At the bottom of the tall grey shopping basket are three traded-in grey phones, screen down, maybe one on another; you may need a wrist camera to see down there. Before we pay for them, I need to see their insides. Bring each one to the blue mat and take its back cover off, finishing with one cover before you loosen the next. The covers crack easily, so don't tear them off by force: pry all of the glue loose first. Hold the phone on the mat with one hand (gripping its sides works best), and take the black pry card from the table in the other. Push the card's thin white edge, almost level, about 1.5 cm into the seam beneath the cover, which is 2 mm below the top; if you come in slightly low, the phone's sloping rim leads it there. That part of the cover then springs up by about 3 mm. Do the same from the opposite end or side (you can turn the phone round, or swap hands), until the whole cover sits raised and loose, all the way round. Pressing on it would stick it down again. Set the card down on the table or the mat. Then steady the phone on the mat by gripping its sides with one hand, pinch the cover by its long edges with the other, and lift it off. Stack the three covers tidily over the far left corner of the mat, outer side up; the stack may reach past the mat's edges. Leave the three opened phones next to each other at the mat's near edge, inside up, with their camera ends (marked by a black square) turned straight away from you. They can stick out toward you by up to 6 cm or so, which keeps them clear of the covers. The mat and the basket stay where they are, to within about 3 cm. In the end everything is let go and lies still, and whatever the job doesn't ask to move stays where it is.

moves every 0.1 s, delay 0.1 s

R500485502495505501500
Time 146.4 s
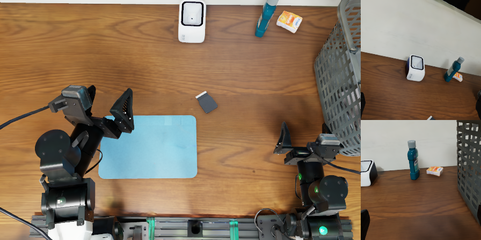C572 R576684308500508600600505499098 L462650316532514594589462476097

R500471504491511501500
R503451505489518503500
R511439505491525504500
R517436505491529506500
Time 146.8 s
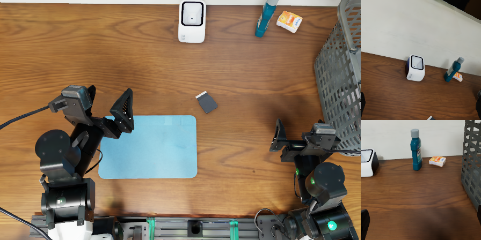C572 R572678309503524597600503497098 L462650316532514594589462476097

R518435505493531507500
R517435506495531509500
R516435507496530510500
R520440508497529512500
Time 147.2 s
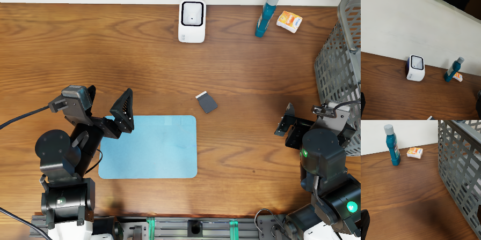C572 R574662310525544586596499472098 L462650316532514594589462476097

R521444509499527514500
R528453509499526514500
R533460510499525514500
R536470511498522515500
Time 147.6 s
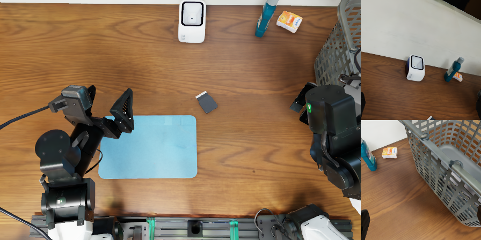C572 R582648313543557570585501447098 L462650316532514594589462476097

R536477511497519515500
R525485509498512512500
R524491511498511512500
R529494511497512513500
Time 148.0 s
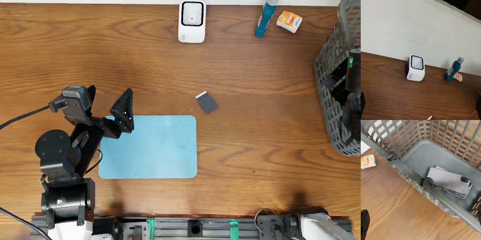C572 R594642316550567555571506430098 L462650316532514594589462476097

R525494511498511511500
R525499512498511511500
R528502513498512513500
R525501511499511510500
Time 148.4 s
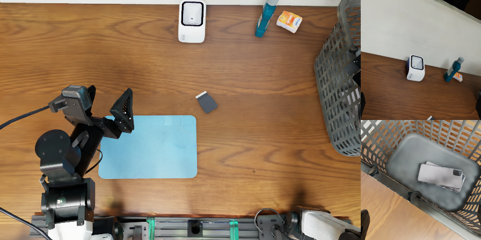C572 R605643318549576543559507420098 L462650316532514594589462476097

R524507513499511511500
R526510514499513512500
R525508513500512510500
R523512514500512511500
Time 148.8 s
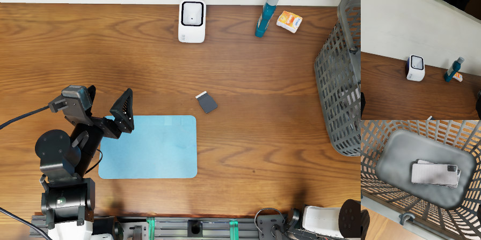C572 R614647322545583532547509412098 L462650316532514594589462476097

R522511512501511510500
R522509512501511510500
R517508510501509508500
R514506510502508506500
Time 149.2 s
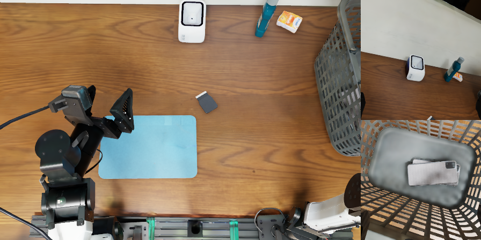C572 R621651325540588525536510407098 L462650316532514594589462476097

R512504508502507505500
R511502507502506504500
R510502506502506504500
R509502506502505504500
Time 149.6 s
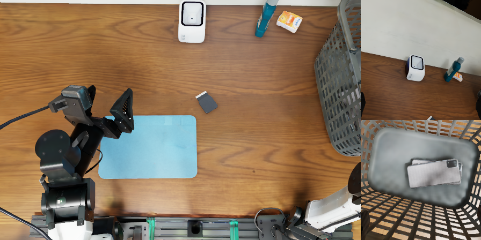C572 R625654327536591522529511405098 L462650316532514594589462476097

R509502505502505503500
R509503506501505503500
R509503505501505503500
R507501505501504502500
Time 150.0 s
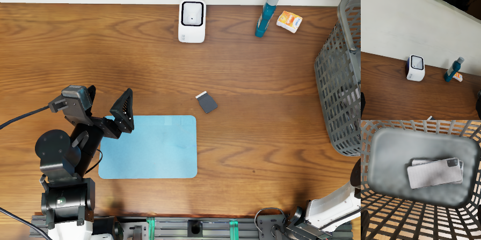C572 R628655328533592520525512404098 L462650316532514594589462476097

R505499503502503501500
R503498503
R503497502
R503497502
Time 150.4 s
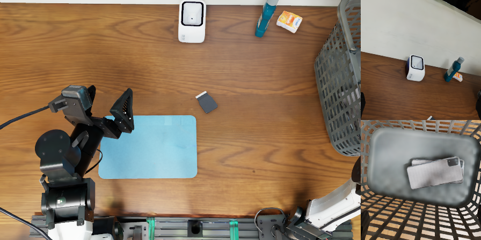C572 R628656328532593519523512404098 L462650316532514594589462476097

R503497502
R503497502
R502498502
R502500502
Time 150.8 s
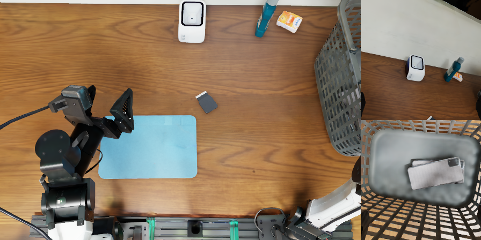C572 R629656328532592520522513403098 L462650316532514594589462476097

R501500502
hold
hold
hold
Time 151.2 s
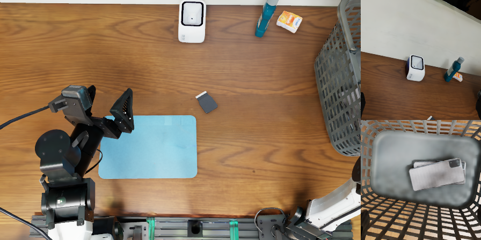C572 R629655329533592521522514403098 L462650316532514594589462476097

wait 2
R501506500498492501500
R502511500497484502500
R502517499496477503500
R498520496494472504500
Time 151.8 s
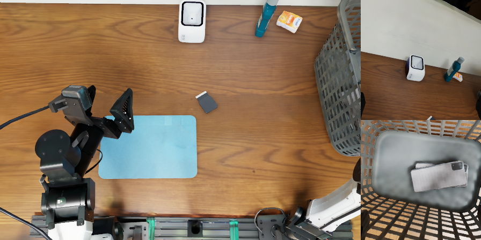C572 R631657330531592522527514405098 L462650316532514594589462476097

R495517496495470504500
R494513496496469503500
R494511496497469503500
R495511496497468502500
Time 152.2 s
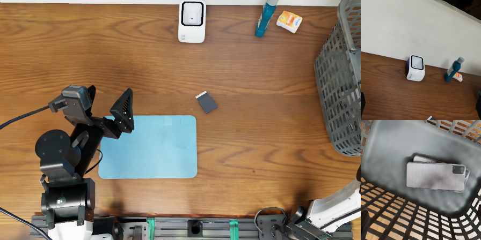C572 R632664330522595523547511412098 L462650316532514594589462476097

R495513497497468502500
R495515498496468502500
R495517498495468502500
R496521499494469502500
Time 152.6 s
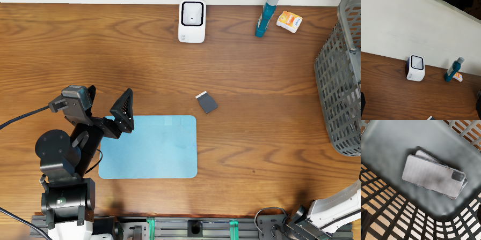C572 R633667329513596526571509430098 L462650316532514594589462476097

R496524498493469503500
R496525497493469503500
R496524497493469503500
R496523497494469502500
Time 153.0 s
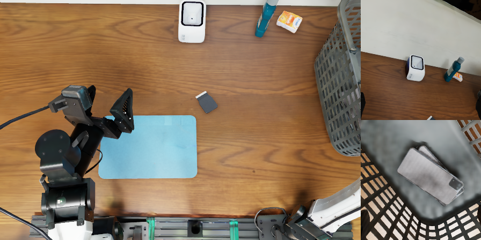C572 R633672329506597523588506452098 L462650316532514594589462476097

R497522497494469502500
R497521496494469501500
R497522496494469501500
R497521497494469501500
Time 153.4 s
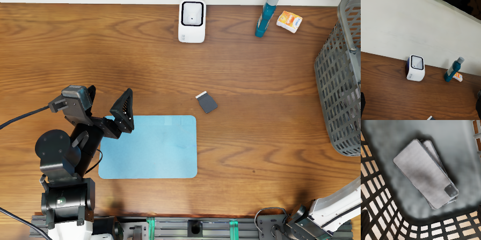C572 R634678329500598518597504478098 L462650316532514594589462476097

R497521496494469501500
R498521496494470500500
R499519496495471499500
R499517495495474499500
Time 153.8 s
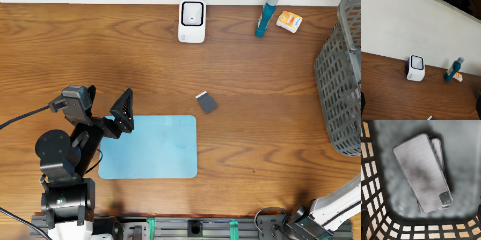C572 R634684329497599513600503505098 L462650316532514594589462476097

R499517495495478499500
R499515495496484500500
R499515495495486500500
R499515495495485499500
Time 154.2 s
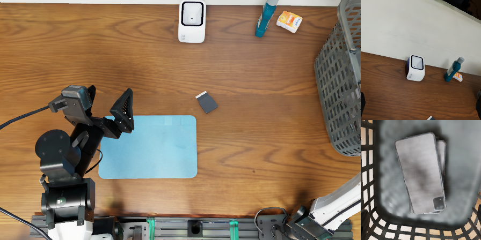C572 R634686329496599511597501524098 L462650316532514594589462476097

R499517495495484499500
R499516495495485499500
R498513495495489500500
R497511495496492500500
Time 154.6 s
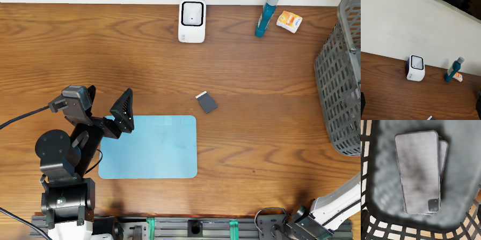C572 R635689329497600509594500535098 L462650316532514594589462476097

R497509495497495501500
R497508495497496501500
R496507496497497501500
R496507496497497501500
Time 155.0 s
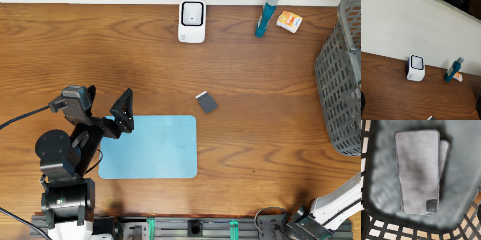C572 R636690329497600508592500539098 L462650316532514594589462476097

R497505496498498501500
R499503497
R499502499
hold
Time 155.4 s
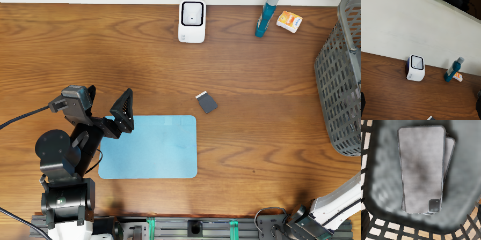C572 R635691328495600506591502540098 L462650316532514594589462476097

hold
hold
hold
R500514500
R500529499
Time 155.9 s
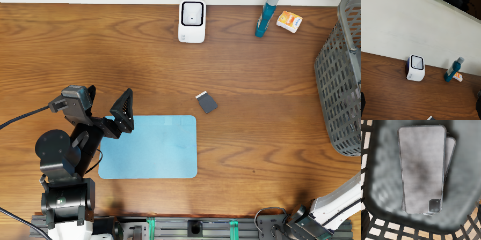C572 R635692328496600506591501541098 L462650316532514594589462476097

R498523496
R498522496
R500522499
R498521497
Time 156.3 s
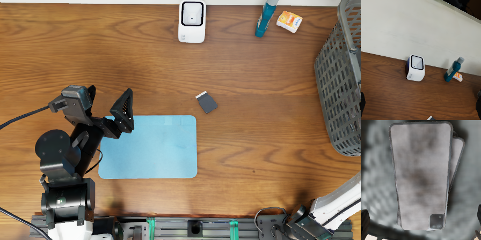C572 R635704328495600505591502541098 L462650316532514594589462476097

R498517497
R500514499
R500509500
R499508500
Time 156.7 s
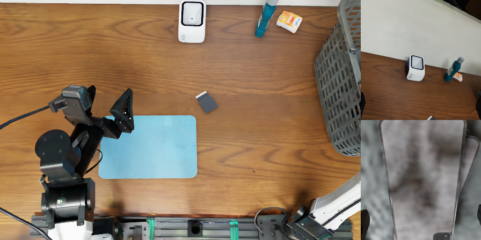C572 R635712327495600505591502541098 L462650316532514594589462476097

R500508501
R500509500
R500506499
R500507499
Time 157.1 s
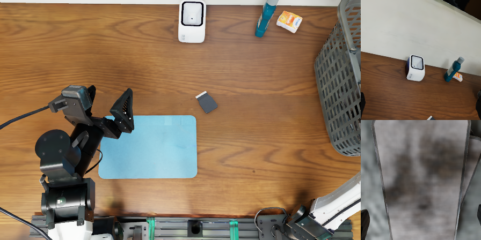C572 R635714327496600506591501541098 L462650316532514594589462476097

R500508500
R500510500
R499511500
R499510499
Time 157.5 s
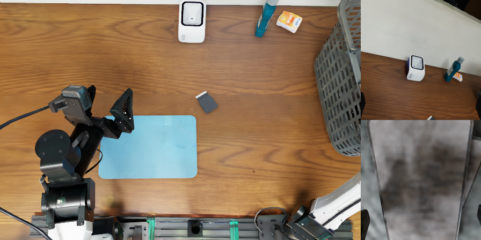C572 R635716327496600507591501541098 L462650316532514594589462476097

R499507499
R499504499
R500503500
R500503500
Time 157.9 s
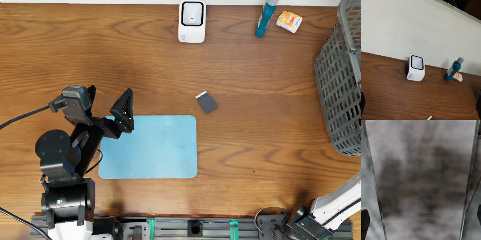C572 R635717327496600506591501541098 L462650316532514594589462476097

R500503500
hold
hold
hold
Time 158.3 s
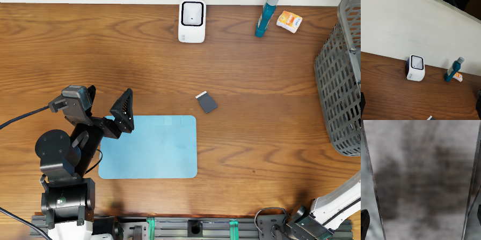C572 R635718327495600506591502541098 L462650316532514594589462476097

R500499500500500500464 L495507500496507503500
R500499500500500500464 L491514500492513506500
R499499500500500500483 L490515500491520508500
R498498500500500500487 L496504499495527510500
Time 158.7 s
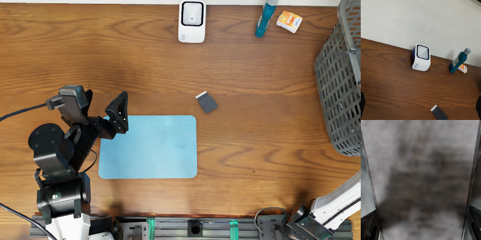C572 R636718327497600506591501541075 L458658316534526591589459479097

R499497500500500500487 L499500497498530512500
R499498499500500500487 L499497497501531513500
R501488501502500499490 L497496499504531515500
R501478502504500497490 L493497501506531516500
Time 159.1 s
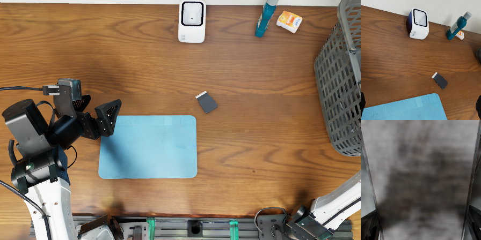C572 R636718327497600506591501541076 L454666315551545573584456468097

R502469504506500495490 L490499504507530517500
R503459506509499493490 L487501506509530518500
R504446507511498492490 L486502507510527518500
R503438506512498491490 L485503507511524517500
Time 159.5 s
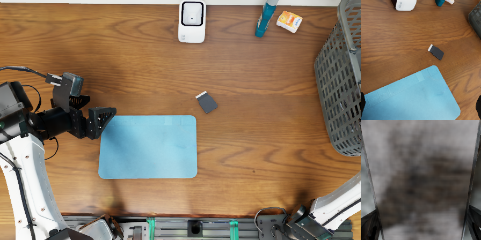C572 R635715327498600507591499541076 L451671314564556552576459450097

R503438507513497491490 L485504506509520516500
R505435510514497490490 L485506506507518515500
R504433510514496490490 L485508505504517514500
R504431510515495490490 L485510504503516513500
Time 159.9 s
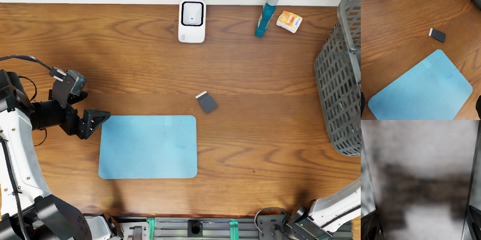C572 R634702326502599513590493543076 L448673315567563539569469434097

R504444509513496491490 L488507504503512510500
R502443509514496492490 L488507503503512510500
R500440508513496493490 L487507503501513511500
R499433508515495492490 L486510504500514512500
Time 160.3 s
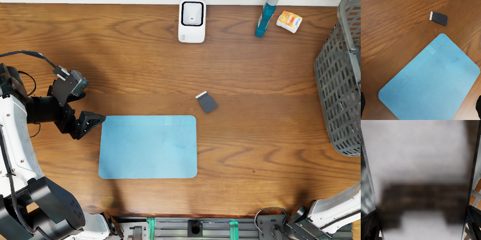C572 R635692327506598518588486545076 L445677315565569531563473427097

R501441509515496492490 L489508504501511509500
R499440507515496492490 L489509503501512510500
R498439505514496493490 L489509502501513510500
R499433505515495492490 L488511503500514511500
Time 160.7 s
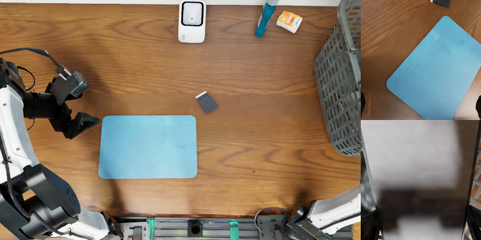C572 R634679327509596525586480547076 L441680315560577522557478421097

R500441505514496492490 L492508502500512509500
R495441504515495493490 L492508503500512509500
R490440503514494494490 L491509503500513510500
R487434504516492494490 L489512503500514511500
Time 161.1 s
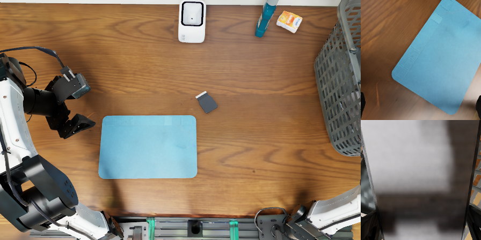C572 R634667328511594532583474549076 L438684315555582514550481415097

R490444505515494494490 L491509502500511509500
R480451506514492496490 L491509502500512509500
R469455505513490499490 L489510503500513510500
R462450505514488499490 L488513504500515512500
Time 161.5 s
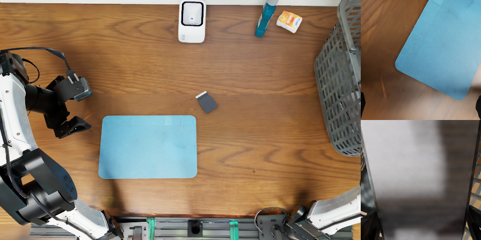C572 R631657328510592538580469551076 L435687315548587507542484411097

R468455506514490498490 L491509503500511509500
R463461506513489500490 L490509504501511510500
R457468505512489502490 L488510506502512511500
R449471506511487504490 L487513506502514512500
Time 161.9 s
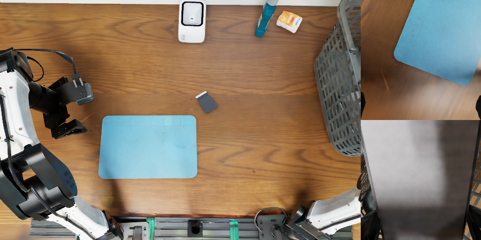C572 R622651329505590543576469557076 L432691314540592501534486407097

R459473504511490503490 L490510504501511509500
R458478502509490505490 L490511503500511509500
R455483502507490506490 L489514503500512510500
R447485503507488508490 L488518502500514511500
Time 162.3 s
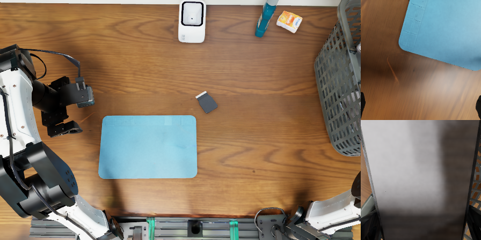C572 R611648331497588547571469564076 L429693315530595499525491404097

R458483501507491507490 L492515499499511508500
R458482500507492507490 L492516497498511508500
R455483500507492507490 L491517499499512510500
R446484501507490509490 L490519499500514511500
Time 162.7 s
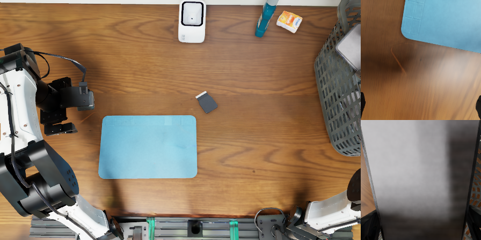C572 R601648332488588546566472570076 L426696316521598498517494402097

R458483500507493507490 L493514497499511508500
R460485500506493507490 L492512496500511509500
R457489500506493507490 L491512498501512510500
R449491500505491507490 L490512498502513512500
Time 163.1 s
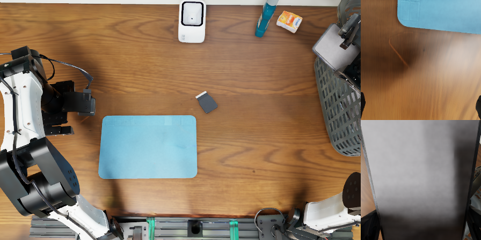C572 R587648333478587544560477577076 L422703316510599497506496400097

R460488498505494507490 L493505498502511509500
R462490496505495506490 L497498497501507506500
R460493496504495505490 L499494498501505504500
R452497494503493505490 L500494499502503503500
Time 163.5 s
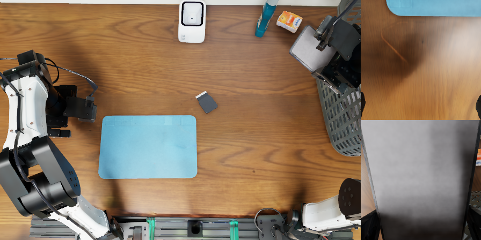C572 R575651333471587540555480582076 L420706316503600496498496400097

R465493495503496504490 L501494500502503502500
R468497494503497503490 L501494500502502501500
R467500495502497502490 L501495500
R460505493501496501490 L501498500
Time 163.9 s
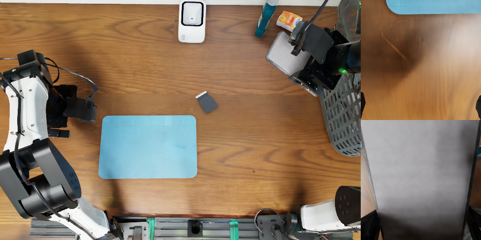C572 R563655333466587536549484586076 L420705316501600497497497400097

R471500494502498501490
R474502494502499500490
R473504494502499499490
R466509492501498498490
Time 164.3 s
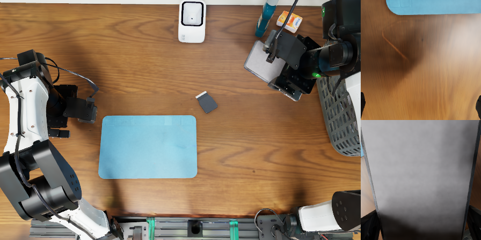C572 R554660332465589531544487589076 L420705315501600497496497400097

R475503493
R476503494502500499490
R474506496502499498490
R467512494500498498490
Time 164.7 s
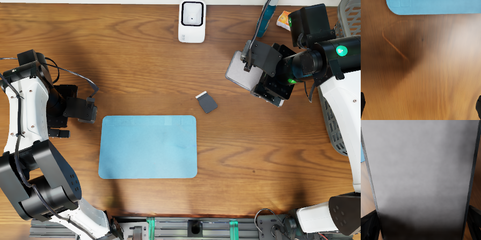C572 R543667329467591526539488591076 L420705315501600497496497400097

R476507496
R477511498500500498490
R473516499499499497490
R466522498498498496490
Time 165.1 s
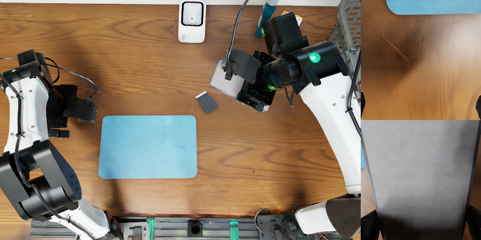C572 R534672327469592523535489593076 L420705316501600497496497400097

R475516499498499498490
R476516499499500498490
R473516500500499497490
R465521498498498496490
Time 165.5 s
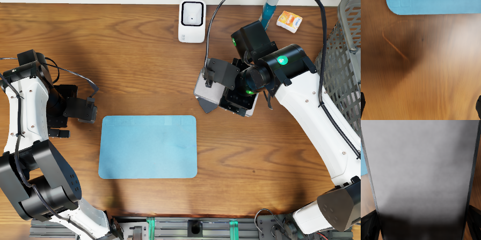C572 R526679325472594518531491595076 L420705316501600497496497400097

R474516498498499497490
R475513501500499498490
R471510503502499499490
R463514502501497498490
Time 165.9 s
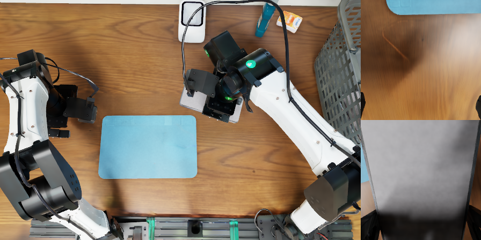C572 R518687323477597511526495596076 L420705316501600497496497400097

R470508503
R470507505502499500490
R467506506503498500490
R460511504502497499490
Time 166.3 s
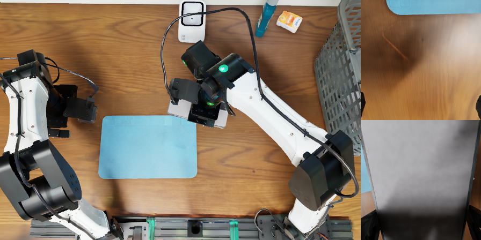C572 R509696320482598506521498598076 L420705316501600497496497400097

R468507503
R469507503502498499490
R466507504502498499490
R460512503502497498490
